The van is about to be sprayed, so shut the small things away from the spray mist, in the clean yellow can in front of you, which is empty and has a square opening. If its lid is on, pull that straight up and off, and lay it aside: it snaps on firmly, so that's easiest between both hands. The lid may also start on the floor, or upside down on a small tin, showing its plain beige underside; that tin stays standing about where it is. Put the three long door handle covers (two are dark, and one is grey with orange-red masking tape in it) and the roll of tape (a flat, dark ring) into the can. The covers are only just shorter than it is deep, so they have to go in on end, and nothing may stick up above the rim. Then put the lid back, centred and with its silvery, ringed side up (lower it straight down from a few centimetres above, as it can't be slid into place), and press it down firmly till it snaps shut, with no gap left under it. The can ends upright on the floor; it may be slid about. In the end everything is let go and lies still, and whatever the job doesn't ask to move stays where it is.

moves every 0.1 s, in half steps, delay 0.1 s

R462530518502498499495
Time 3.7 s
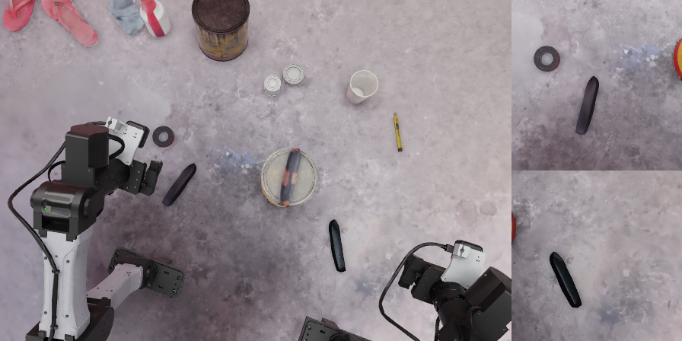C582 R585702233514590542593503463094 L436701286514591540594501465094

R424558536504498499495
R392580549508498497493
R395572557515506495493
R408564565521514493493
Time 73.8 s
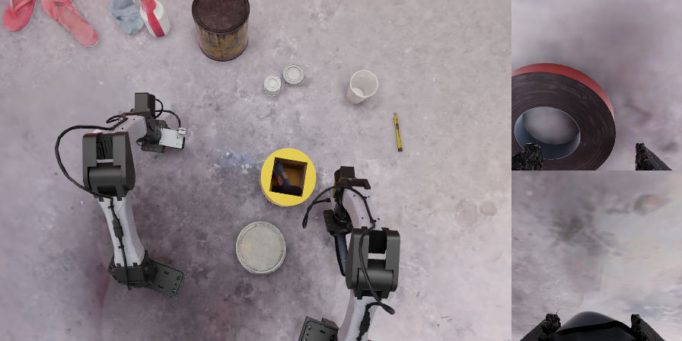C582 R561799241505589455600499509035 L415815323498600504490504401047

R488346543563456533500
R465366561563450535500
R446386557556448537500
R429400563554446538500
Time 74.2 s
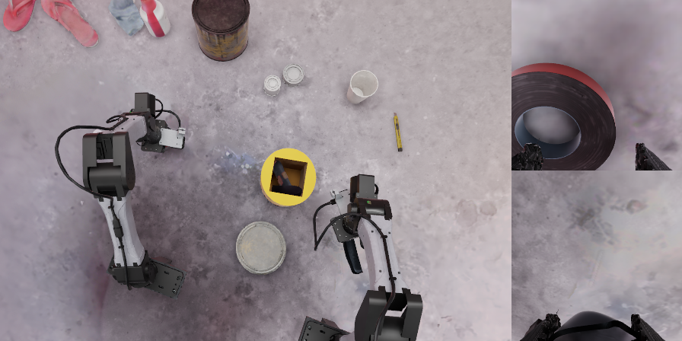C582 R560774246499599484596506528035 L415815323498600504490504401047

R415402573554446538500
R402402588560444538500
R390398607567444538500
R385398619571446538500
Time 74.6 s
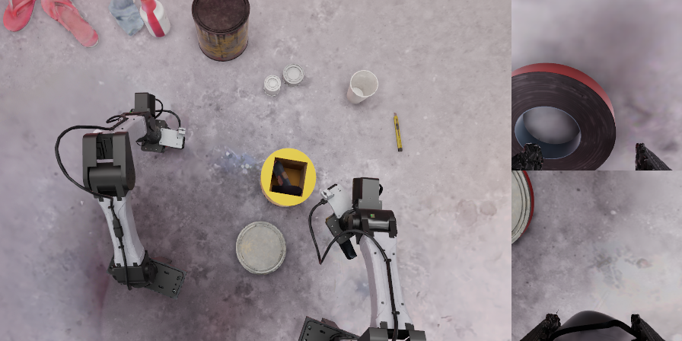C582 R550761253483599504586513550035 L415815323498600504490504401047

R384398626574446540500
R384404628576448541500
R384406628578446540500
R389416622581446541500
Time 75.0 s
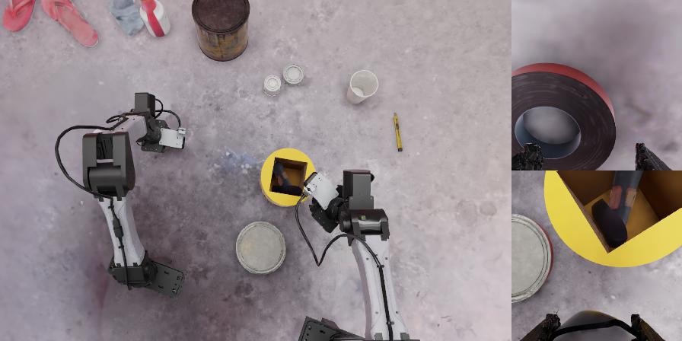C582 R535751267464591522570510571035 L415815324498600504490504401047

R392422619581446541500
R396448613567456533500
R398474608553466524500
R423492587540476516500
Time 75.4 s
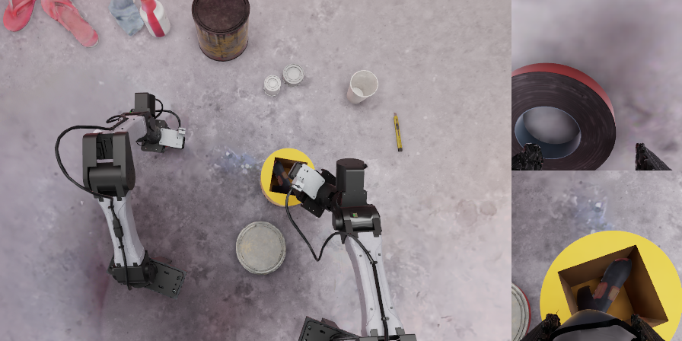C582 R521745280445576535554500584035 L415815324498600504490504401047

R449500565534484511500
R473504550529490511500
R481512541525492510500
R491536535518492508500
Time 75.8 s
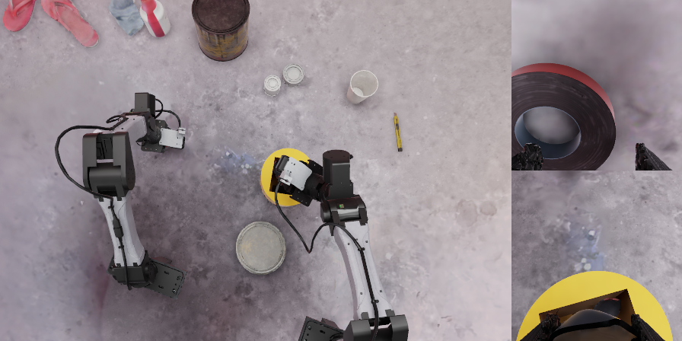C582 R515747286441571538549494587035 L415815323498600504490504401047

R498552535515492507500
R505562538515492507500 L499514498
R515564541517494507500 L499526498
R515572541519494506500 L499538498
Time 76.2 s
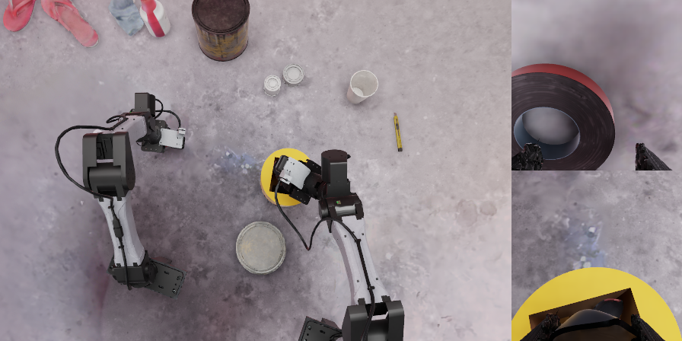C582 R516756287440571537549496587035 L415815323498600504490504401047

R509578537519492506500 L501550497
R499586532519492506500 L501558497
R493592528521492505500 L501564496
R490578527521492505500 L501560496
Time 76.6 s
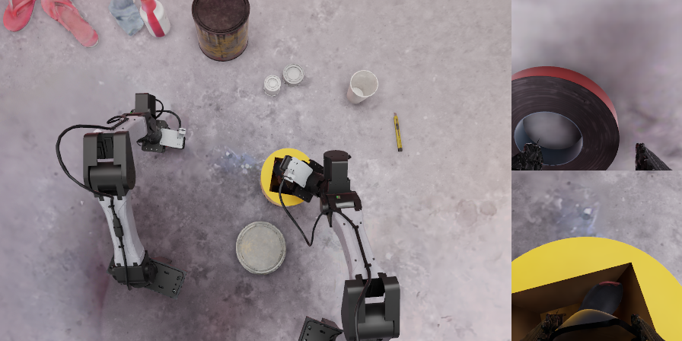C582 R518768289440571537550496587035 L415816324498600505490505401047

R491562529521492505500 L500550500
R492540531524492506500 L500532506
R491528529524492506500 L500522506
R492516524521492505514 L500522506501500502495
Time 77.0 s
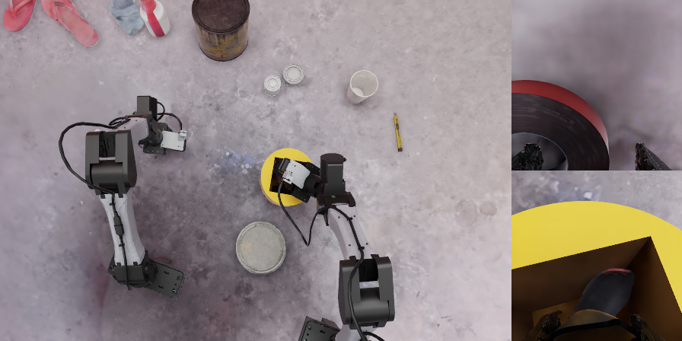C582 R518781290440571537549496587035 L415820322498600504490503401047

R492508520519492506511 L500522506501500502495
R492502518517492505507 L498522507501500502493
R493502515515492505500 L498522505501498502493
R492504513515492505500 L498522505501498502493
